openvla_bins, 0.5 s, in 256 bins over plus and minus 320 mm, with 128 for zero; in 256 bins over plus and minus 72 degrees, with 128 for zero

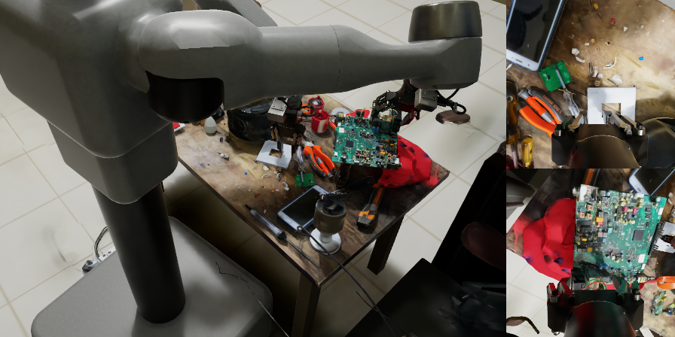R 346 -121 1230, -15 40 91, -98 -19 -7, 74. L 94 -41 1310, 4 64 77, -94 -24 26, 27. Camera 947, 0 -68 -73

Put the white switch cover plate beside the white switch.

128 128 128 128 128 128 96 124 127 111 128 128 128 0
